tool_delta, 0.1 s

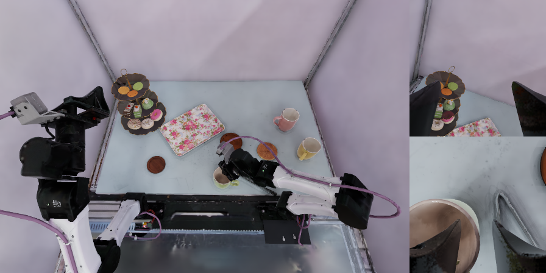R 76 867 342, -55 69 47, 65 0 76, 34. L -318 397 357, -17 -26 95, 93 -37 6, 83. Camera 951, -2 86 51, 100 2 0

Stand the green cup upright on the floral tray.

R501499500500501500466 L492499503500497500501
